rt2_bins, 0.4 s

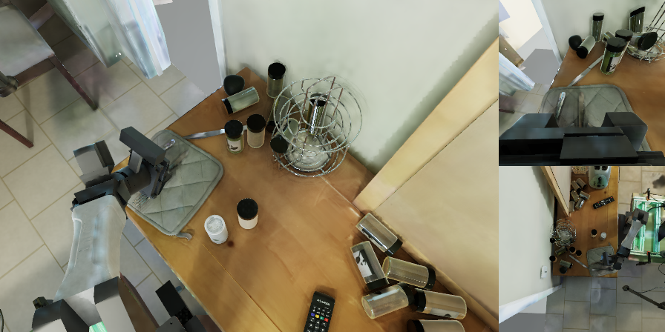R 204 357 18, 77 23 -60, 24 -97 -6, 26. Camera 171 -14 732, 26 32 -91, 77 -64 -1

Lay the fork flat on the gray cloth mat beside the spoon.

0 128 128 128 128 128 129 167
